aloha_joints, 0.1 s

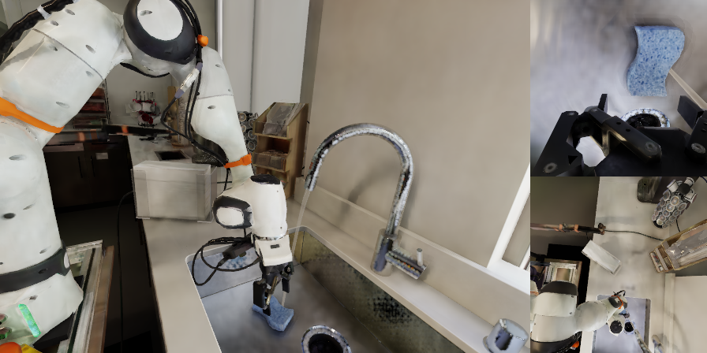R joints 18 38 -20 -134 47 174 19, 493 -114 -93, 11 -12 -99, 89 45 4, 88. Camera 207 -533 422, 45 84 -31, 89 -46 6
[0.316, 0.663, -0.357, -2.331, 0.824, 3.041, 0.330, 1.00]

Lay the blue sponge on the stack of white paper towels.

[0.355, 0.715, -0.386, -2.261, 0.814, 2.981, 0.417, 1.00]
